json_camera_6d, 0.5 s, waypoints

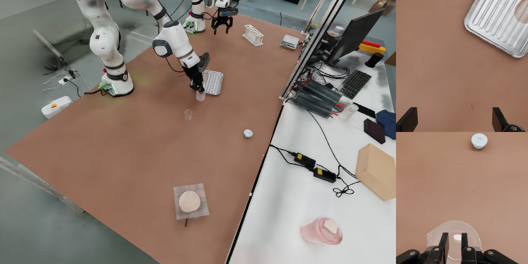R 19 -226 991, 38 65 65, -29 76 -59, 20. L 163 -703 1296, -4 66 75, -95 21 -24, 87. Camera 853, 7 -59 -81
{"right": {"position": [0.019, -0.226, 0.991], "rotation": [0.876, -0.037, -0.480, -0.290, 0.755, -0.588], "gripper": 0.020}, "left": {"position": [0.163, -0.703, 1.296], "rotation": [0.316, 0.717, -0.621, -0.948, 0.213, -0.237], "gripper": 0.087}}

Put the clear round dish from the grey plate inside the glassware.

{"right": {"position": [0.027, -0.287, 1.037], "rotation": [0.890, -0.107, -0.443, -0.203, 0.777, -0.596], "gripper": 0.032}, "left": {"position": [0.164, -0.703, 1.296], "rotation": [0.316, 0.717, -0.621, -0.948, 0.213, -0.237], "gripper": 0.088}}
